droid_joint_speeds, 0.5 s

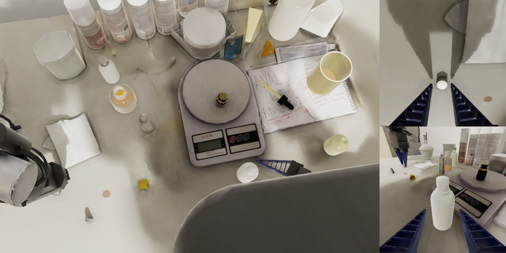R joints 4 -52 60 -86 -19 -42 -90, 203 -107 39, 58 80 -17, 81 -59 0, 60. L joints -5 52 -17 -112 47 88 46, 240 319 20, 1 0 -100, 24 -97 0, 35. Camera 139 37 895, 21 -3 -98, -16 -99 0

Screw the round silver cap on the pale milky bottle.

[-0.02, 0.04, 0.00, 0.03, 0.00, 0.02, 0.00, 0.81, 0.00, -0.01, -0.01, 0.02, -0.01, -0.02, 0.01, 1.00]
